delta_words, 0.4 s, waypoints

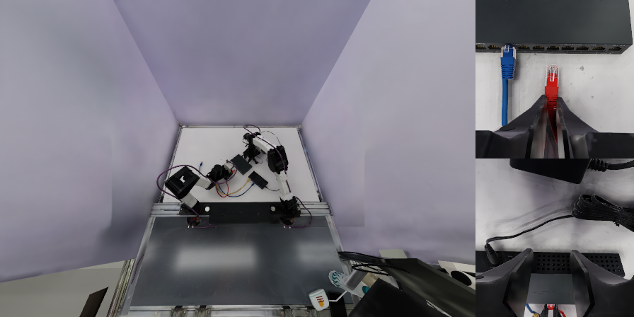R 76 933 554, 0 100 0, 68 0 -73, 36. L -55 935 438, 65 47 60, 68 -2 -73, 10. Camera 954, -1 86 52, 100 1 0

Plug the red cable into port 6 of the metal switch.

R left 4 down 1 near 2 tipaway 0 open 1 L right 7 up 1 away 8 ccw 2 close 10
